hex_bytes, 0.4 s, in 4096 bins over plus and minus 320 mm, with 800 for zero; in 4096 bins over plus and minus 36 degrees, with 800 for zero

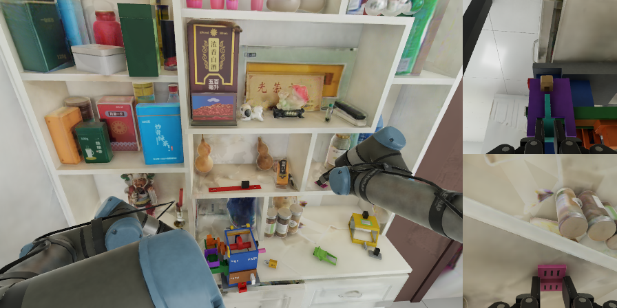R 365 547 767, -31 84 44, -82 0 -57, 25. L -79 661 507, 71 70 10, -16 3 99, 12. Camera 817, 2 50 87, 100 -3 0

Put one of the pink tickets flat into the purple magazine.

800800800800800800FFF80E7FC80C800800800FF7
